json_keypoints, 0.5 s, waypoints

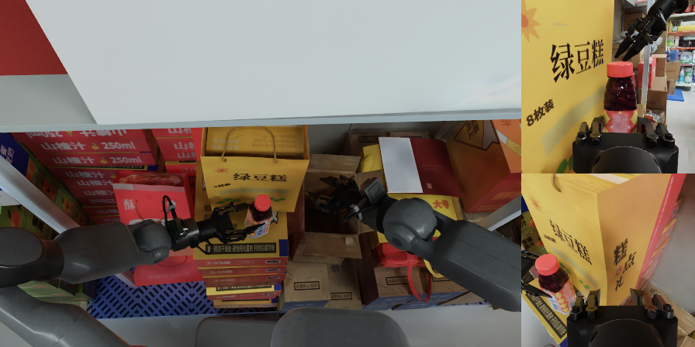R 491 -80 66, 52 51 -68, 72 -69 3, 52. L 438 61 -15, 41 -87 -28, -91 -42 -4, 54. Camera 33 57 1077, 43 0 -90, 4 -100 2
{"right": {"points": [427.9, -141.6, 147.6, 464.7, -55.1, 64.8, 516.7, -105.1, 67.2]}, "left": {"points": [388.1, 164.9, 18.5, 404.1, 45.4, -16.5, 471.5, 76.6, -13.4]}}

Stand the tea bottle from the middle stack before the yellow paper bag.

{"right": {"points": [429.5, -141.1, 148.9, 465.6, -54.9, 65.4, 517.3, -105.1, 67.0]}, "left": {"points": [384.9, 122.0, 7.4, 417.7, 8.2, -18.5, 448.7, 22.2, -18.5]}}
